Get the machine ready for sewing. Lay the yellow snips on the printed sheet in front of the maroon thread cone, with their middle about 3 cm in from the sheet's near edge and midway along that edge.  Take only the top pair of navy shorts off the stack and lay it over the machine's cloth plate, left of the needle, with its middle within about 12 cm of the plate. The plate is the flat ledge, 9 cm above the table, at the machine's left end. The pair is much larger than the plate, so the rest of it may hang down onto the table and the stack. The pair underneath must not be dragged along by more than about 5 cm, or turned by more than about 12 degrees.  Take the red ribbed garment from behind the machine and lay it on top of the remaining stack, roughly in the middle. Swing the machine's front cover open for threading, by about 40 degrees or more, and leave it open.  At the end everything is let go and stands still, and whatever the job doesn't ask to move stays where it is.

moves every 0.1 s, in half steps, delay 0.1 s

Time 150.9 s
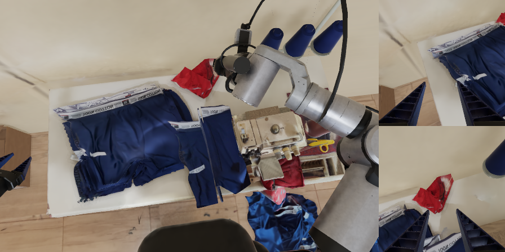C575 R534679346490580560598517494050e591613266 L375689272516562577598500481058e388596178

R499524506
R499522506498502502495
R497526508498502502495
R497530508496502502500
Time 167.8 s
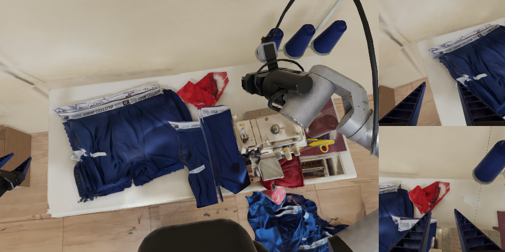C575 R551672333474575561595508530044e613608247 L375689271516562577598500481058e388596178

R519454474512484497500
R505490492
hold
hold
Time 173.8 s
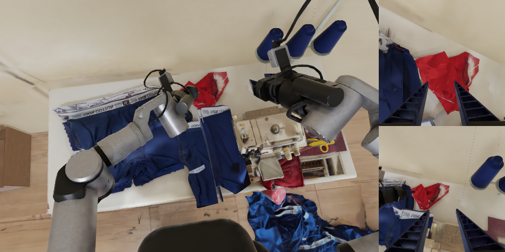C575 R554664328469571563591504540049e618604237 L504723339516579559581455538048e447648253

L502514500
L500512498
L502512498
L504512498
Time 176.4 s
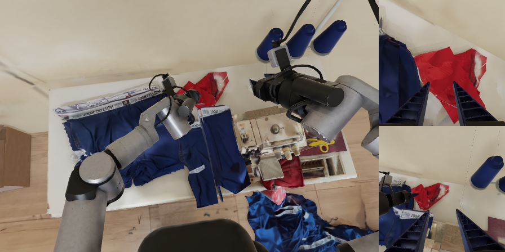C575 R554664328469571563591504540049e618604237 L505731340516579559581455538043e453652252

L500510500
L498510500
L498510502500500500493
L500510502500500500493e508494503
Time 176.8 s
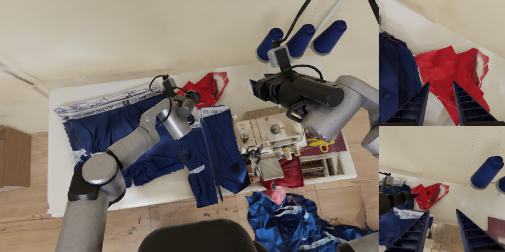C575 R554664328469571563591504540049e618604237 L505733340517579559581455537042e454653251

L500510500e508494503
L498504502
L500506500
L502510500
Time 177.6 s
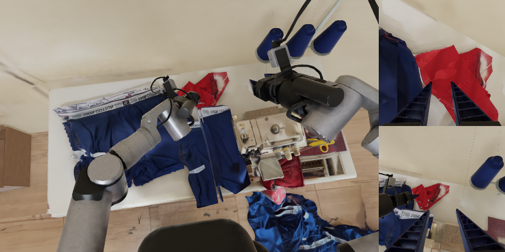C575 R554664328469571563591504540049e618604237 L505736340517578560581454537034e456653251

L498512498
L498514496
L500500500
L500500500500500500500
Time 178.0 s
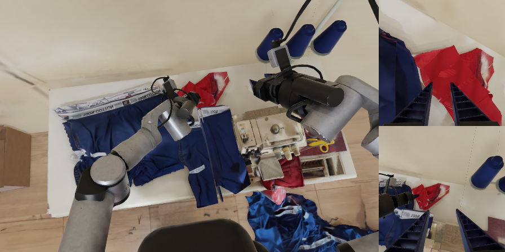C575 R554664328469571563591504540049e618604237 L505737340517578560581454536032e457654251

hold
hold
L498506498500500500468
L498512498500500500468
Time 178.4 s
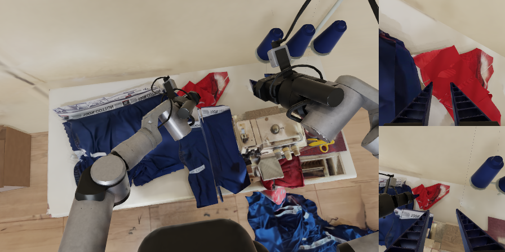C575 R554664328469571563591504540049e618604237 L506737341518578561581454536026e457654251

L496514496498498502481
L494512495498498502482
L495510493498498500482
L495510493
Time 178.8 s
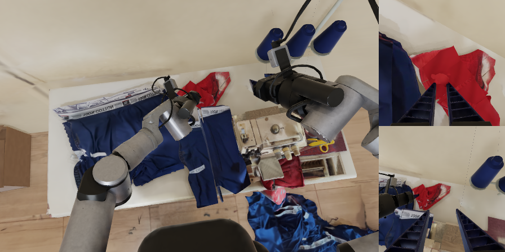C575 R554664328469571563591504540049e618604237 L506737341518577561581453536020e458654250

L495510493
L495510493
L495510493
L495510493
L495510493
L495510493
L495510493
L495508493
L495504493
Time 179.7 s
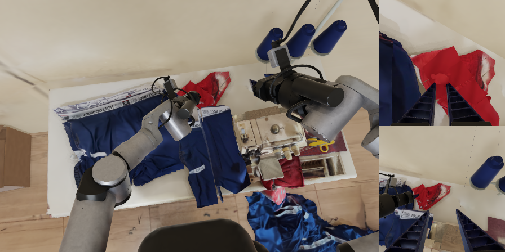C575 R554664328469571563591504540049e618604237 L506737341518577561581453536020e458654250

L495504493
L494502495
L494504495
L496504498
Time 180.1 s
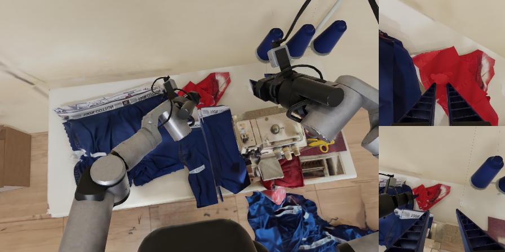C575 R554664328469571563591504540049e618604237 L506737341518577561581453536019e457654251

L496504498
L496504498
L496504498
L496504498
L496504498
L496504498
L496504498
L496504498
L494498497
L494492497
L494488499
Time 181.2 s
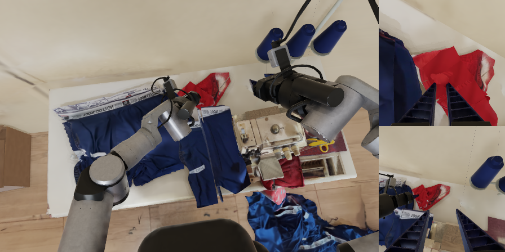C575 R554664328469571563591504540049e618604237 L506736340518578561580453536019e456653251

L496484502
L496476502
L496470502
L496468502500502500485
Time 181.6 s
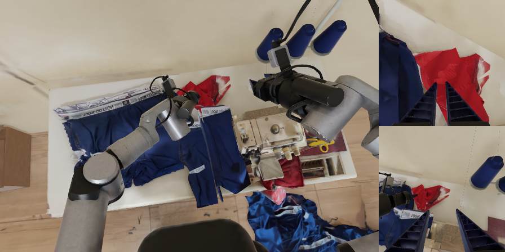C575 R554664328469571563591504540049e618604237 L505733340517578560581454537016e453652252

L498466504500500500486
L500478504502500500488
L502490502502500500489
L500496502500500500489
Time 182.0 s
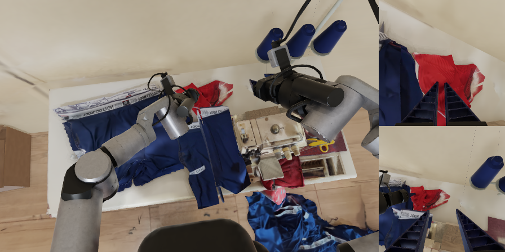C575 R554664328469571563591504540049e618604237 L504729340517578560581454536013e450649253

hold
L498498504
L500496504
hold
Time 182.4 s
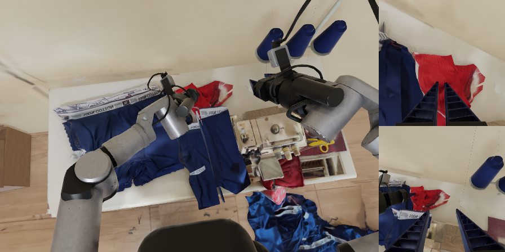C575 R554664328469571563591504540049e618604237 L504729340517578560581454537013e450649253

hold
hold
hold
L501476506
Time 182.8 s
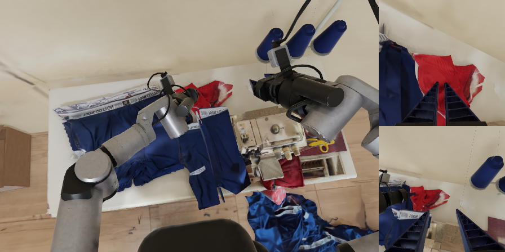C575 R554664328469571563591504540049e618604237 L504729340517578560581454537012e450649253

L501450512
L502432518
L504428517
L504426517
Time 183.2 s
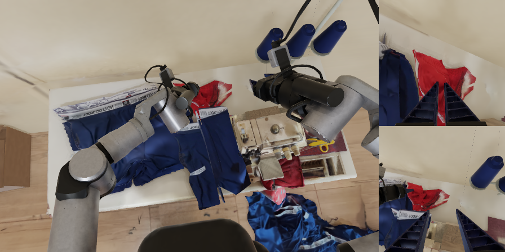C575 R554664328469571563591504540049e618604237 L504719342517578560581454537012e449644255

L504424518
L502424516
L503422514502500502490
L499418512502500504490
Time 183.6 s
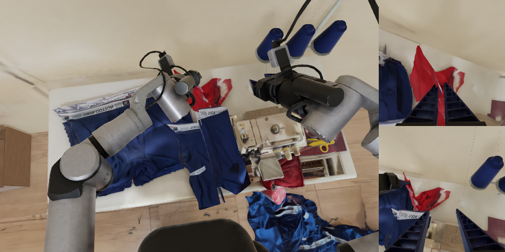C575 R554664328469571563591504540049e618604237 L505703346517578560581455537011e449636256

L501412508499502506490
L497410508499502506490
L497410508499500506490
L488410503501500506490
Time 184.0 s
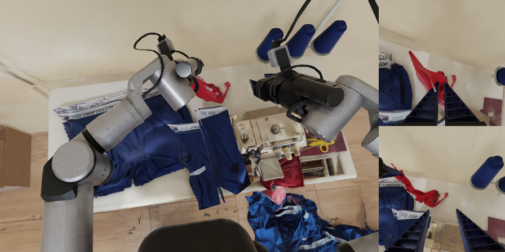C575 R554664328469571563591504540049e618604237 L504686347514580559584459536011e451626257

L486410499501502506490
L478414494501502506490
L473414491501502506491
L463420486501502506491
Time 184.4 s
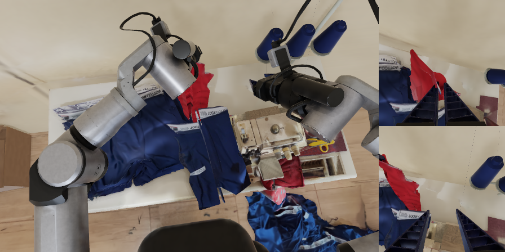C575 R554664328469571563591504540049e618604237 L500668346510580559586463535011e450616257

L461422484501502506491
L460424482501502506491
L460424480504502504491
L458426480504504504491
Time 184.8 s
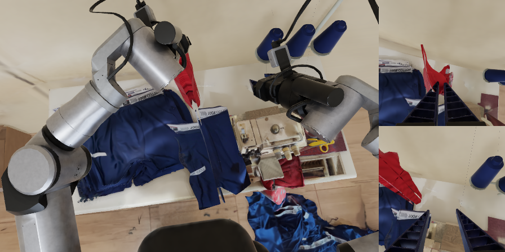C575 R554664328469571563591504540049e618604237 L492652343507580559588467534011e444608255

L458426480501504506491
L477456488
L496486498
hold
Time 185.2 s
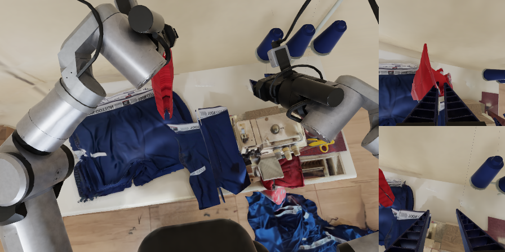C575 R554664328469571563591504540049e618604237 L485640340506579560589469532011e439602253

hold
hold
hold
hold
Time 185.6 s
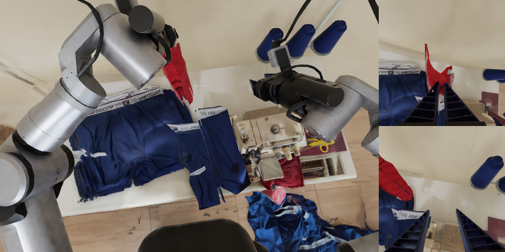C575 R554664328469571563591504540049e618604237 L485640340506580560589469532011e439602253

hold
hold
hold
hold
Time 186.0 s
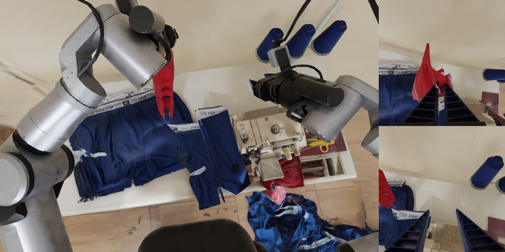C575 R554664328469571563591504540049e618604237 L485641340506580560589469532011e439602253

hold
hold
hold
hold
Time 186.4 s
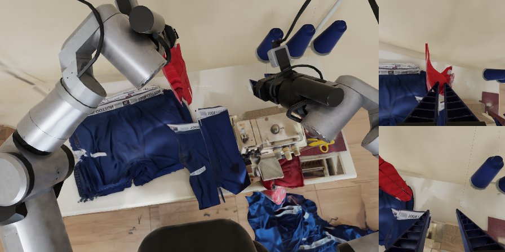C575 R554664328469571563591504540049e618604237 L485641340506580560589469532011e439602253

hold
hold
hold
hold
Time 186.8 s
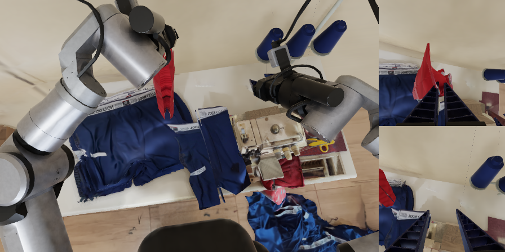C575 R554664328469571563591504540049e618604237 L485641340506580560589469532011e439602253

hold
hold
hold
hold
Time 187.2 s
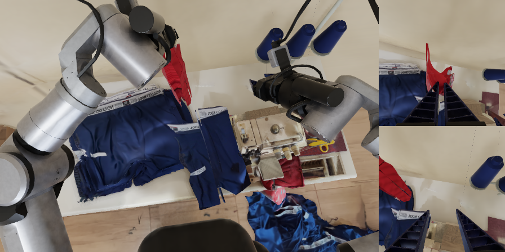C575 R554664328469571563591504540049e618604237 L485641340506580560589469532011e439602253

hold
hold
hold
hold
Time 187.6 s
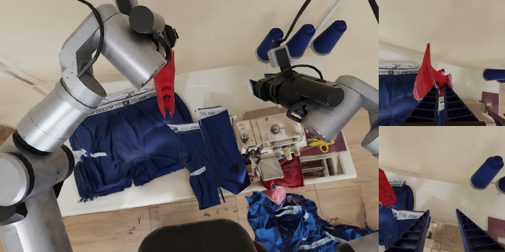C575 R554664328469571563591504540049e618604237 L485641340506580560589469532011e439602253

hold
hold
hold
hold
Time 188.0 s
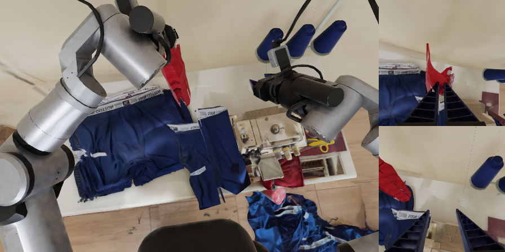C575 R554664328469571563591504540049e618604237 L485641340506580560589469532011e439602253

hold
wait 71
L478498478500502504492
L458496458499504508492
L469496471501502506492
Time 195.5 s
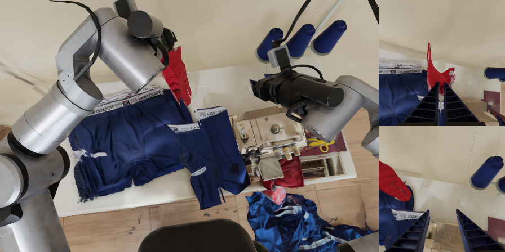C575 R554664328469571563591504540049e618604237 L482641336505580560590471531010e436602252

L492500461501504506492
L492500441501504508492
L489498431501504508492
L478506436499504510492
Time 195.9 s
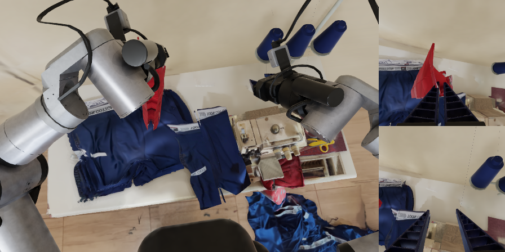C575 R554664328469571563591504540049e618604237 L479641326502580560592475530010e427601249

L463514444499504512492
L458516452499502510492
L451518463497500510492
L438518476497500510492
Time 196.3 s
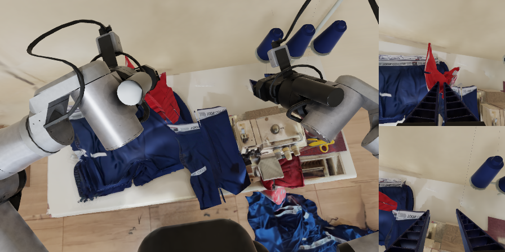C575 R554664328469571563591504540049e618604237 L471643315497580559594483528010e418600244

L432518479497500508492
L457514486
L461516488497500506492
L447522485499502508492e467494471
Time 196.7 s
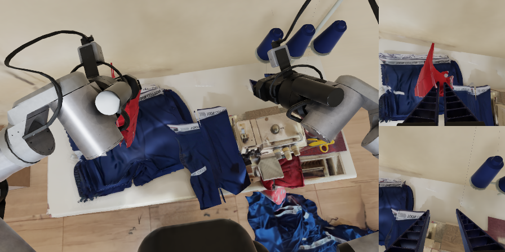C575 R554664328469571563591504540049e618604237 L460647311493581558595488529010e411601239

L431526481497500510492e460496462
L459516488497500506492
L463520490500500504492
L449532487499500506492
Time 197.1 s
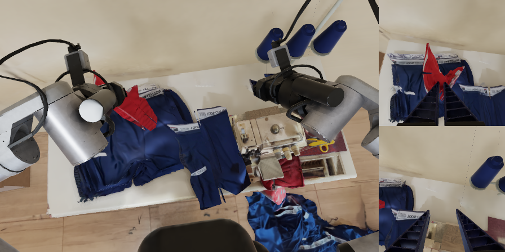C575 R554664328469571563591504540049e618604237 L450651309489582557596493529009e405601234

L435538484497500510492
L463524490497500506492
L463526490500500504492
L451534489499500506492
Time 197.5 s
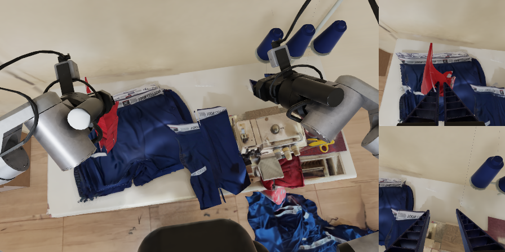C575 R554664328469571563591504540049e618604237 L440657306486582556596497529009e399603229

L437542484497500510492
L465526491
L465530491498500504492
L457540492497500506492
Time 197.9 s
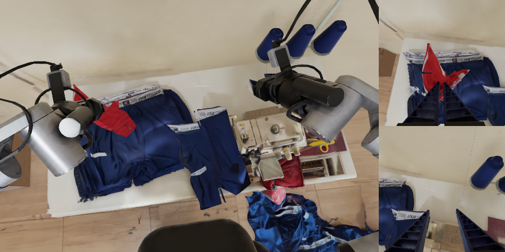C575 R554664328469571563591504540049e618604237 L431664304482582555596502528009e395605224

L443550486497498508492
L467532491
L471538489498500504492
L465552491497500506492
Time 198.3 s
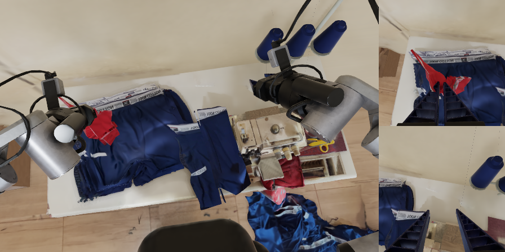C575 R554664328469571563591504540049e618604237 L423671302479581554596505529009e392607220

L455562486497500506492
L473536491
L473538491498498504493
L469552493497500506493
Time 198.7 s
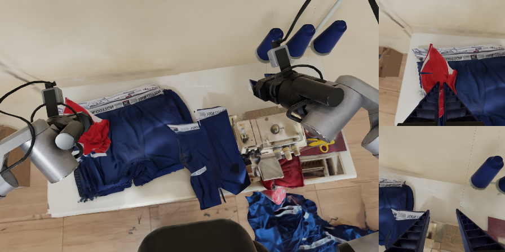C575 R554664328469571563591504540049e618604237 L416681300477581553595509529009e390610217

L461566486497500506493
L475540492
L477540492
L474552495500500502493
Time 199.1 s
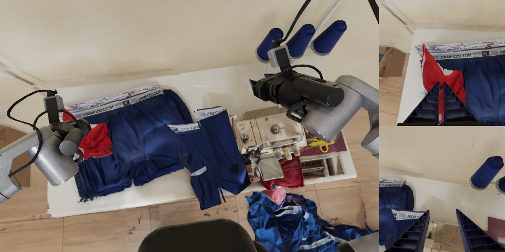C575 R554664328469571563591504540049e618604237 L411691299475581553595512528009e389613216

L471554489
L478554494
L480564494498500502493
L487550491
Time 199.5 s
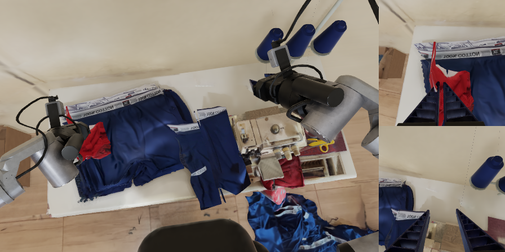C575 R554664328469571563591504540049e618604237 L406702298474581553595513528009e388616216

L488544495
L488546501
L487550493
L492526497
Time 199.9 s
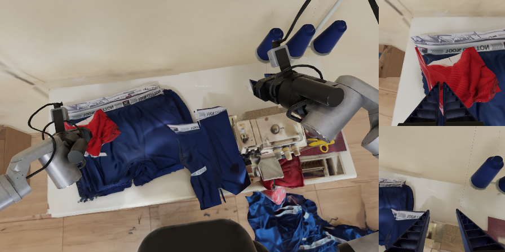C575 R554664328469571563591504540049e618604237 L404712297473581552595513528008e388621217

L494522497
L494524499
L492526497
L492520497
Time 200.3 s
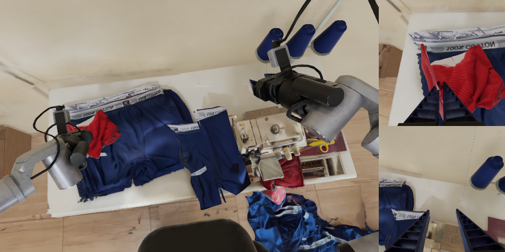C575 R554664328469571563591504540049e618604237 L403717297474581552595513528008e388623217

L492518495
L494514497
L496512500
L494512499
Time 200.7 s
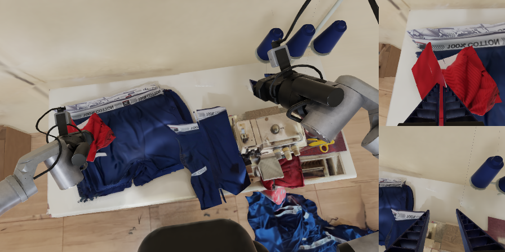C575 R554664328469571563591504540049e618604237 L402720297473581552595513528008e388625218

L496512498
L496512498
L496508498
L496504498
